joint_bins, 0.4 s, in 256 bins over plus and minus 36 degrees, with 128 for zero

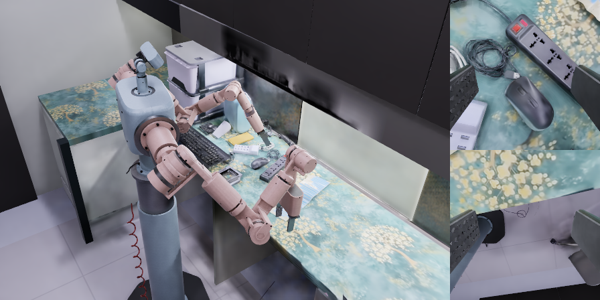R joints -53 65 89 -103 31 139 8, 417 -421 122, -2 -1 -100, 1 -100 1, 82. L joints -126 -107 120 -85 -5 94 -22, 610 121 133, 42 -30 -86, -31 -94 17, 82. Camera -258 -1453 1292, 31 76 -56, 93 -38 0

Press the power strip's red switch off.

128 128 128 128 128 128 128 255 129 130 139 132 120 117 127 254
